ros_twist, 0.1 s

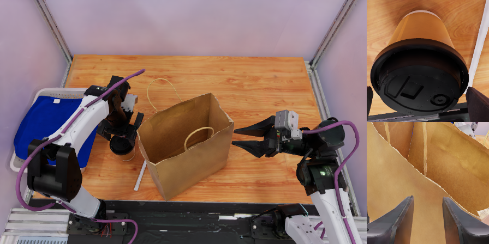R 164 -122 343, 18 98 4, 97 -18 17, 30. L 267 244 116, 13 -3 -99, -22 -98 0, 85. Camera -162 11 959, 51 2 -86, 2 -100 0

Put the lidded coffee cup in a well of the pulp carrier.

right_twist: {linear: {x: 0.000, y: 0.000, z: 0.000}, angular: {x: 0.00, y: 0.00, z: 0.00}}
right_gripper: {position: 0.031}
left_twist: {linear: {x: 0.001, y: 0.000, z: -0.013}, angular: {x: 0.00, y: -0.02, z: 0.00}}
left_gripper: {position: 0.077}
